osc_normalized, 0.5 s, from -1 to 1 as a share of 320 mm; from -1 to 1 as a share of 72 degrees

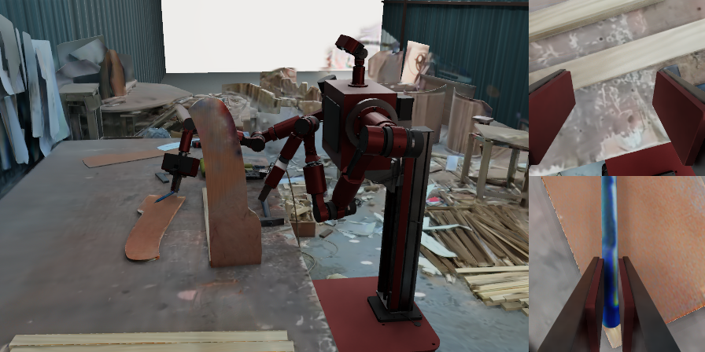R 701 -244 71, 26 38 -89, 83 -56 0, 9. L 353 110 177, 45 -11 -89, -25 -97 -1, 51. Camera 510 1716 836, -9 -93 -34, -100 10 0

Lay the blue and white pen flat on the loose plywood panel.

[0.001, 0.004, -0.010, -0.001, 0.001, 0.021, 1.00, 0.000, 0.000, 0.000, 0.000, 0.000, 0.000, -0.08]
